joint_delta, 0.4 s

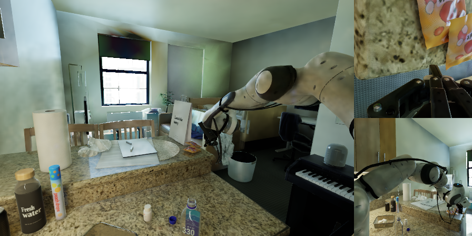R joints -22 57 9 -75 15 162 56, 829 -229 154, 53 3 -85, 84 5 53, 0. Camera -4 465 539, 85 -49 -19, -49 -87 3

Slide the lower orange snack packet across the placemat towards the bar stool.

R498492503486502506492499
